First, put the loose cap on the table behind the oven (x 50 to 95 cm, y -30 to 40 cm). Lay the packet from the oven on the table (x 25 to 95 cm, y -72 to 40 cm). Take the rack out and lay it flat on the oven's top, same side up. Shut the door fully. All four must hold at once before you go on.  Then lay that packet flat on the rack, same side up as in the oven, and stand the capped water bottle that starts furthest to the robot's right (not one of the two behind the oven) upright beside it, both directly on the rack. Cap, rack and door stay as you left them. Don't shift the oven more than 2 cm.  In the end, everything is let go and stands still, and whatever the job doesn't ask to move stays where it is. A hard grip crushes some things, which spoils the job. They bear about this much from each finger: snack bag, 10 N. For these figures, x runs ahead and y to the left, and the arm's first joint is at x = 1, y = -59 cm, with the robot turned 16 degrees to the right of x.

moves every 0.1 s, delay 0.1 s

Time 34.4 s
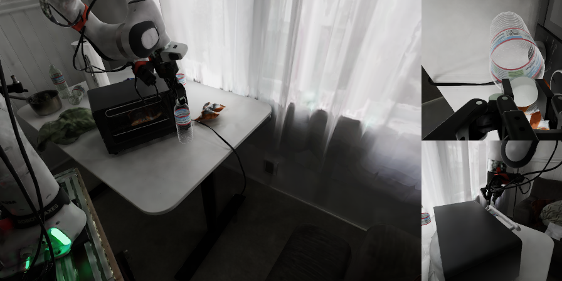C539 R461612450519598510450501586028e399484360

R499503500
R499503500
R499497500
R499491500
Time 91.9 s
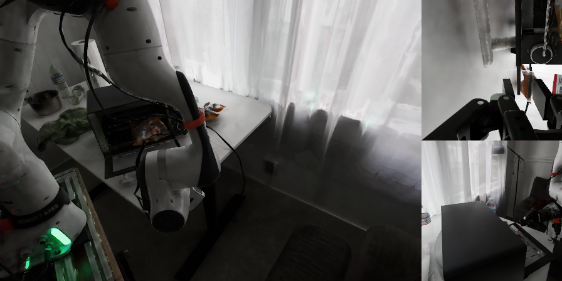C539 R460641406492535593497406535026e437506367

R503504505498502499500
R503504502497501499500
R503504500497501499500
R503503498497501498500
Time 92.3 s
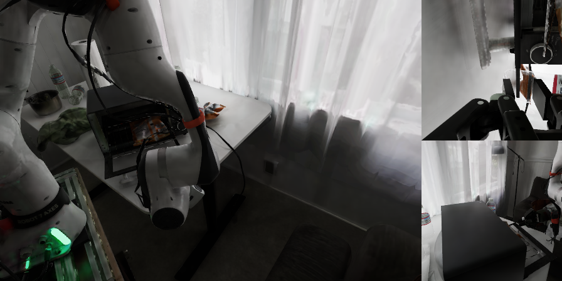C539 R460641407492535594498406534026e437506368

R503503498497501498500
R503503498497501498500
R503502498498501498500
R502501499
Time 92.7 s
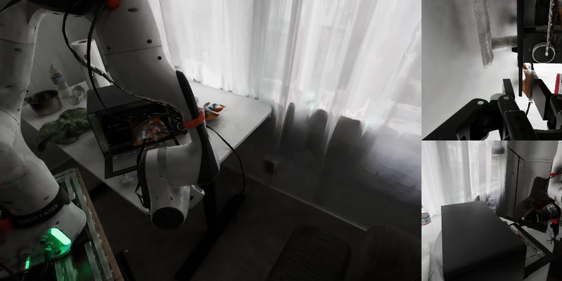C539 R460642407493536593498407536026e437506368

hold
hold
hold
hold
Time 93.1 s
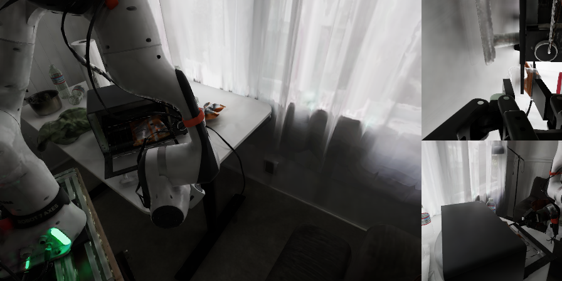C539 R461642407494537593497407537026e436505367

hold
hold
hold
hold
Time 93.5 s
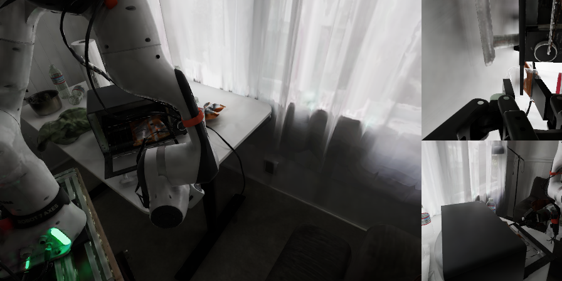C539 R460642407494537593497407537026e436505367

hold
R501501507
R502501515
R501502521
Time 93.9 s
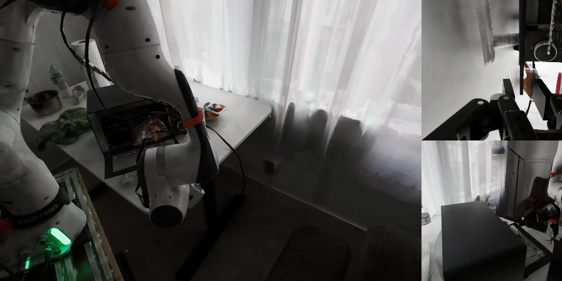C539 R461642408495536593497407536026e436505368

R499503523
R499503517499499501474
R500502511499498501474
R502501505499499501476
